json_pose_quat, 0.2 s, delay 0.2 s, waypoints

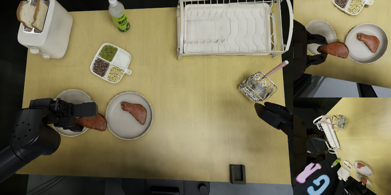R 348 -289 270, 62 44 -64, -10 86 49, 41. L 288 344 90, -17 0 -98, -98 -8 17, 32. Camera 300 1 854, 12 9 -99, 1 -100 -9
{"right": {"position": [0.348, -0.289, 0.270], "rotation": [0.333, 0.039, 0.906, 0.259], "gripper": 0.041}, "left": {"position": [0.288, 0.344, 0.090], "rotation": [0.059, 0.731, -0.677, -0.065], "gripper": 0.032}}

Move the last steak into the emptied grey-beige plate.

{"right": {"position": [0.347, -0.288, 0.269], "rotation": [0.332, 0.038, 0.906, 0.259]}, "left": {"position": [0.296, 0.273, 0.086], "rotation": [0.057, 0.645, -0.759, -0.065], "gripper": 0.000}}
